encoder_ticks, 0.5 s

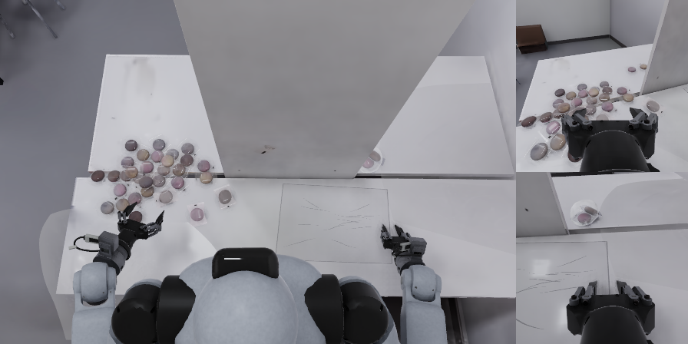R joints -120 62 62 117 37 -28 -13, 257 -458 17, 67 -4 -74, -7 -100 0, 41. L joints 122 -70 -70 -137 -27 29 29, 297 314 169, 78 -25 -57, -30 -95 1, 90. Camera 7 -20 1326, 33 0 -95, -1 -100 -1
687,2754,2755,3376,2472,1725,1896,41,3431,1251,1247,486,1744,2374,2377,90

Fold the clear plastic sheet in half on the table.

680,2742,2751,3372,2480,1732,1900,0,3431,1251,1247,486,1744,2374,2377,90
